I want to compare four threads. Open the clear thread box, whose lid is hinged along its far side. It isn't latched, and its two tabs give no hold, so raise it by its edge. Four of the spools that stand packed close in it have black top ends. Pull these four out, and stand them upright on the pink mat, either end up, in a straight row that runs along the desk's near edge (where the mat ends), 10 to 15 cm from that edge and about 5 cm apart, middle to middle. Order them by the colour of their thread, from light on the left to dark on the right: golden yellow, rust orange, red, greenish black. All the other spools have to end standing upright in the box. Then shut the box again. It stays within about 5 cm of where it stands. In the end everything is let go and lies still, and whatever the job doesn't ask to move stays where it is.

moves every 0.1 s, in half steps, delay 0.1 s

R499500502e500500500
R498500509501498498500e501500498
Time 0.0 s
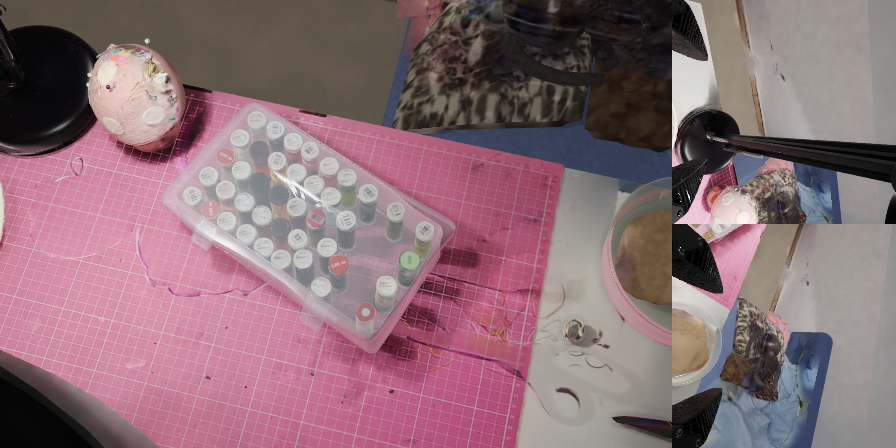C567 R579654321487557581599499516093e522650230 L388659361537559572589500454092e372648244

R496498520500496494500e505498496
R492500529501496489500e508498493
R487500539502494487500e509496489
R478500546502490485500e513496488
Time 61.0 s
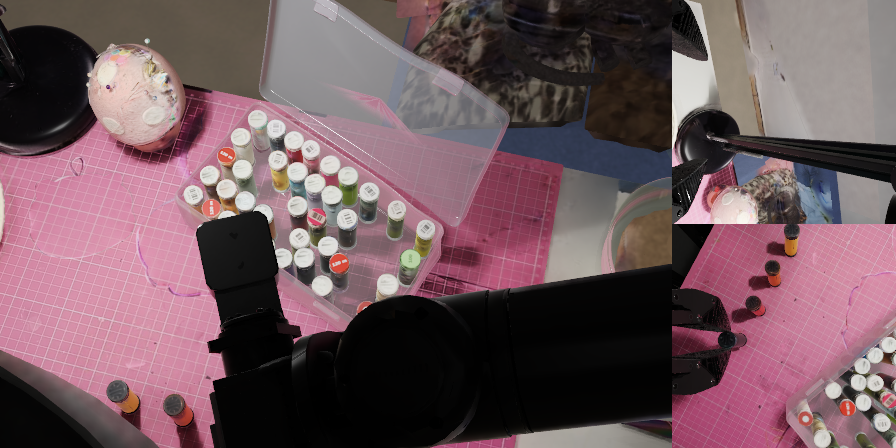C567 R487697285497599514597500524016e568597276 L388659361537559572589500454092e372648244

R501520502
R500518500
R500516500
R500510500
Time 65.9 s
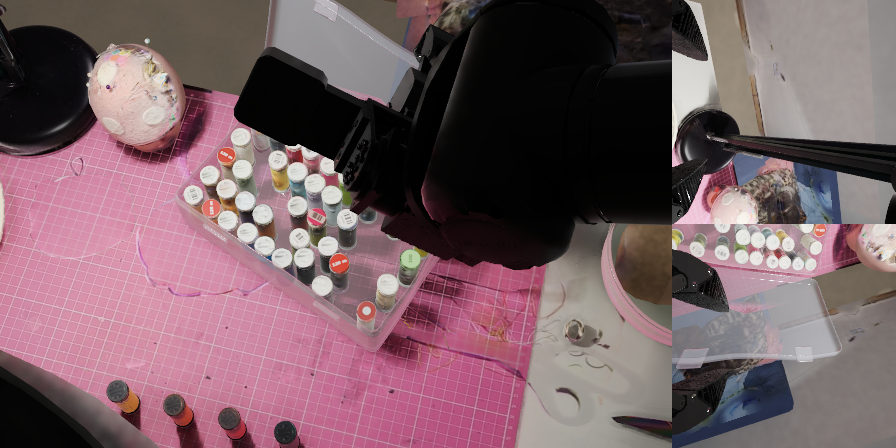C567 R512673354499569573545436562059e568570280 L388659361537559572589500454092e372648244

R497524520
R496522520
R497522520
R496522522
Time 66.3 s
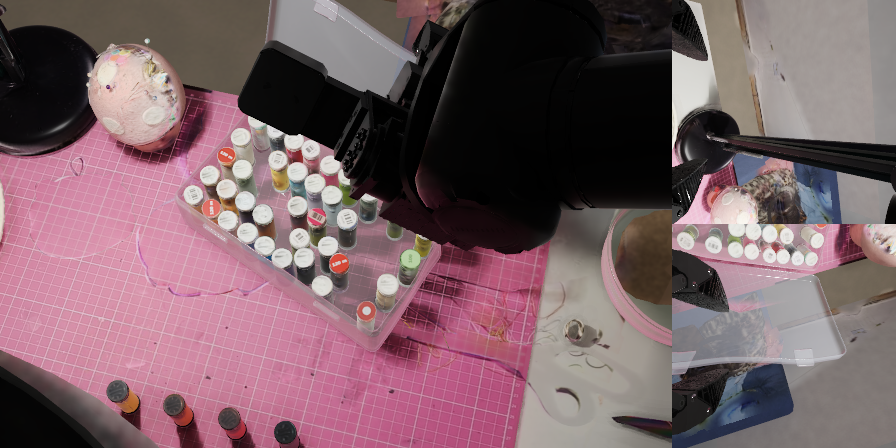C567 R512677358499569572545436562059e566573283 L388659361537559572589500454092e372648244

R490518503
R483510484
R483506478
R481500479
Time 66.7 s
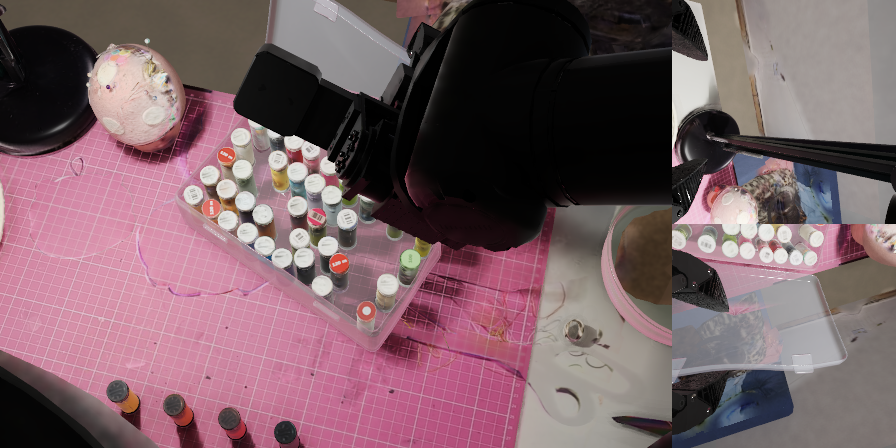C567 R511679359499569573545435562059e564574285 L388659361537559572589500454092e372648244

R480494477
R476494474
R476494474
R475494472
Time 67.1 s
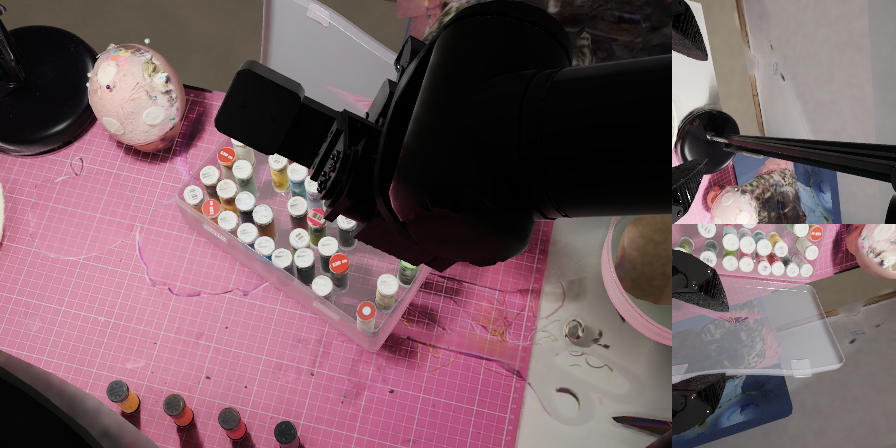C567 R508678355500569573545435561059e564574285 L388659361537559572589500454092e372648244

R481496479
R481498479498498501494
R480496475500498500494
R476496470499498502495
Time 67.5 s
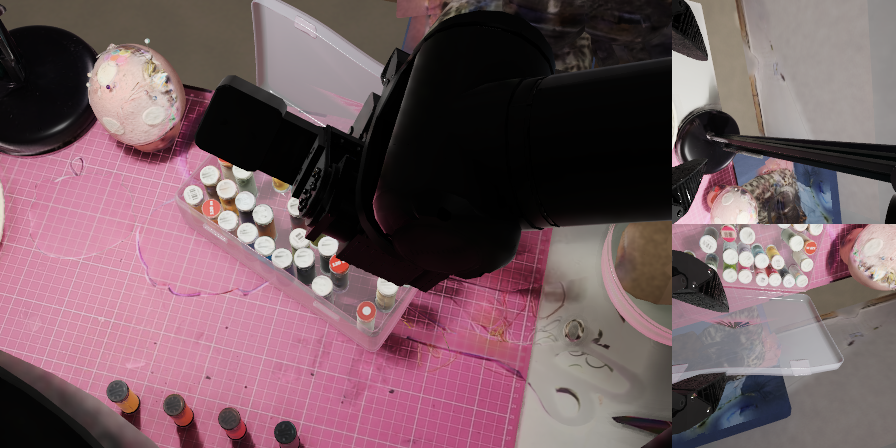C567 R505677351499568573545435561057e564574286 L388659361537559572589500454092e372648244

R476500470
R479498471
R483500478
R481502479500498500494
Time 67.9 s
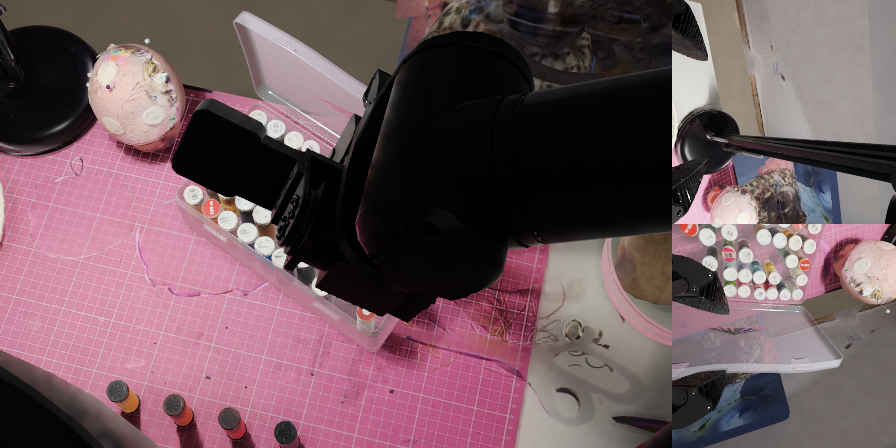C567 R502676346499569573545436562054e563575286 L388659361537559572589500454092e372648244

R480502477500500500494
R476504470498500501495
R477504471
R476504470
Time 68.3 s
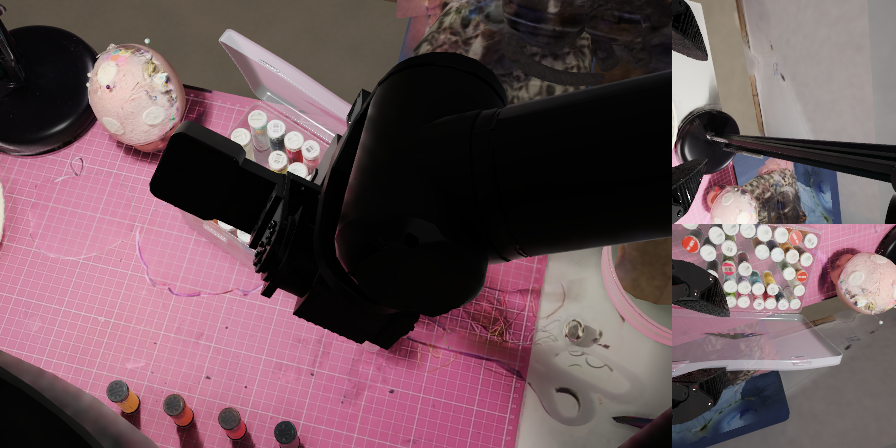C567 R499676342500569573545435561049e562577288 L388659361537559572589500454092e372648244

R484504480
R484508480498498501494
R481508479500498500494
R477510471499498502495
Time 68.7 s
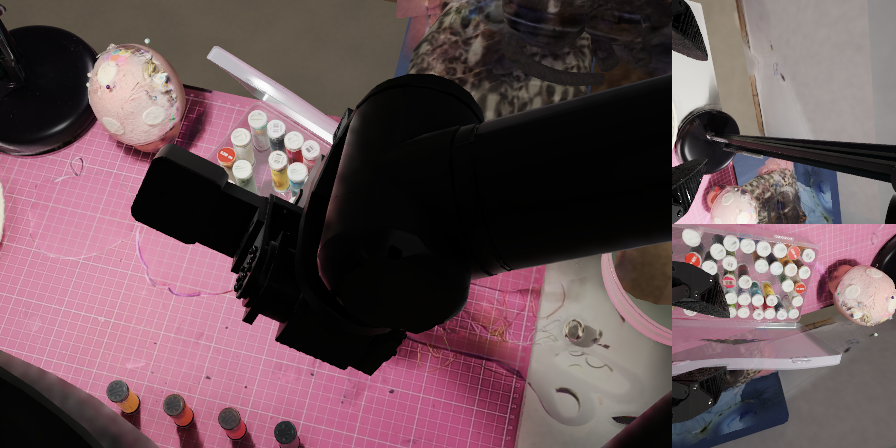C567 R496677338500568573545435561046e561579289 L388659361537559572589500454092e372648244

R476512470
R479512471
R479516473498500501495
R482518474498500501495
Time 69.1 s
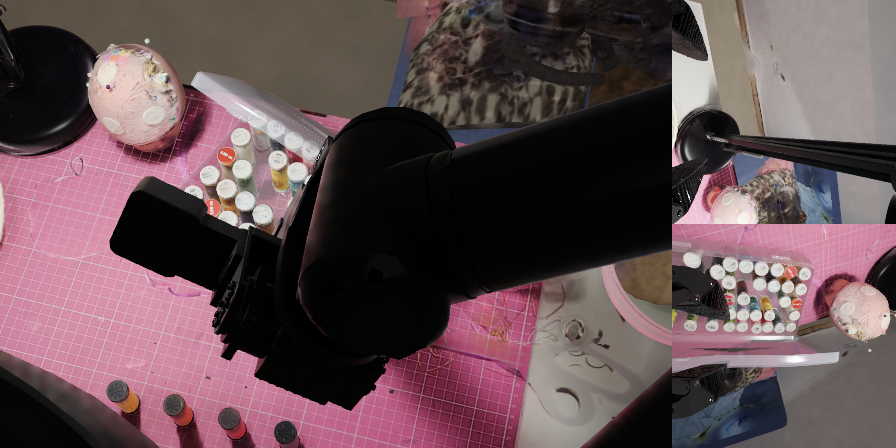C567 R493679334499569573545435562042e559582291 L388659361537559572589500454092e372648244

R482522476
R485522477
R488520481
R489522483
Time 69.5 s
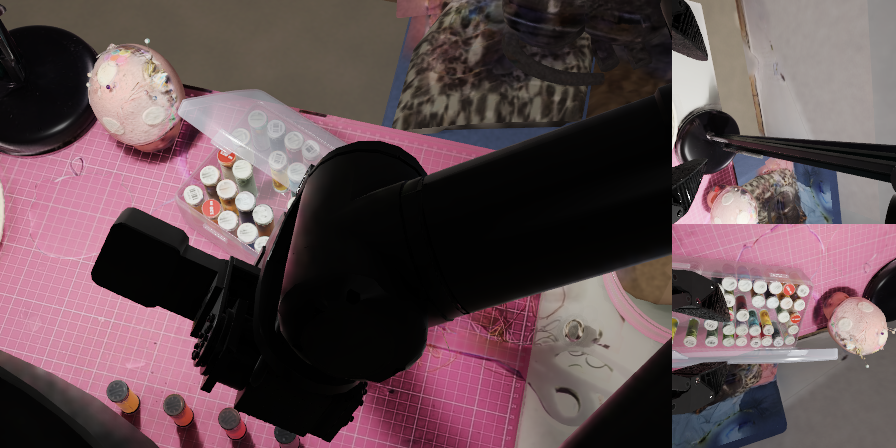C567 R490682330499569573545436562038e556586293 L388659361537559572589500454092e372648244

R489524484
R488528481
R488528481
R491524484
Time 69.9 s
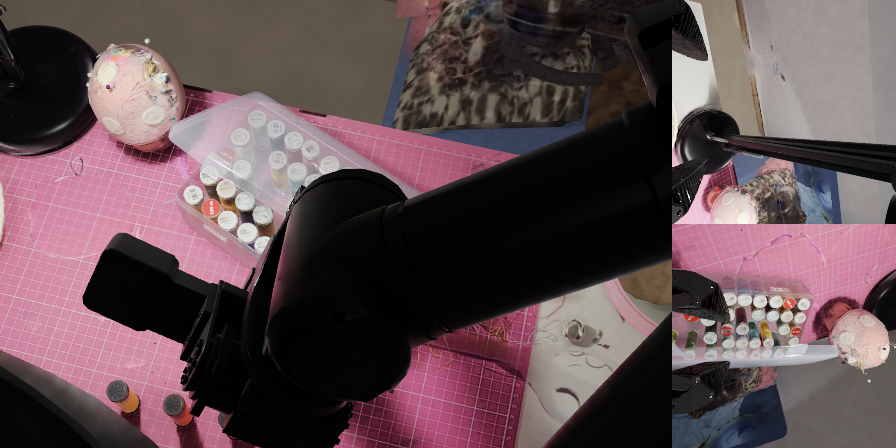C567 R487686327499569573545436562038e554591294 L388659361537559572589500454092e372648244

R495526489
R498530492
R498534492
R498526492
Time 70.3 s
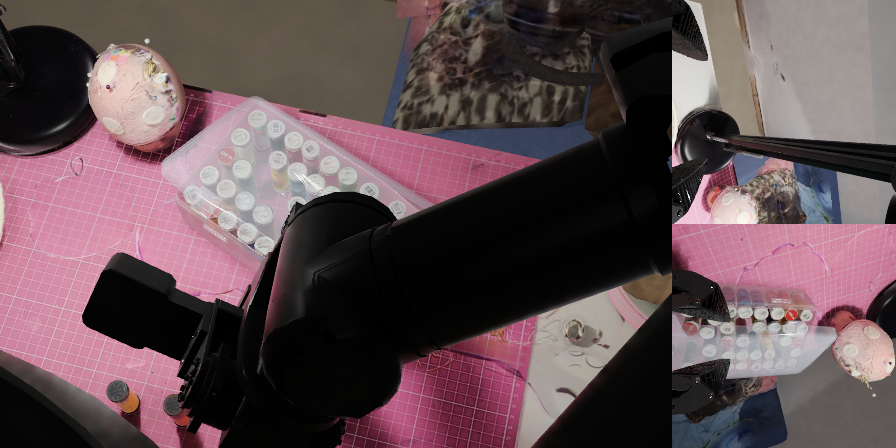C567 R487691326499569573545436562038e552595294 L388659361537559572589500454092e372648244

R497524490e500526492
R495526489e497530490
R492526488
R490522488
